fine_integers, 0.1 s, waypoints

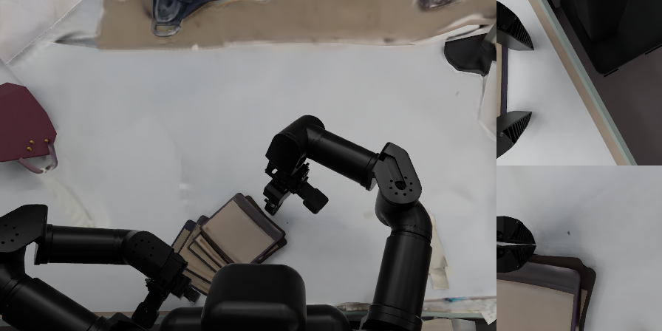R 409 -58 36, -15 16 -98, -73 64 22, 0. L 192 202 -1, 0 0 -100, 51 86 0, 76. Camera -18 -4 1198, 44 1 -90, -1 -100 -2
40914,-5766,3639,12547,-27868,-3250,0,19222,20237,-96,8365,30272,-4,7608

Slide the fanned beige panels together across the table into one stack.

40885,-6311,2903,11908,-27971,-3680,0,19224,20232,-159,8298,30273,57,7520
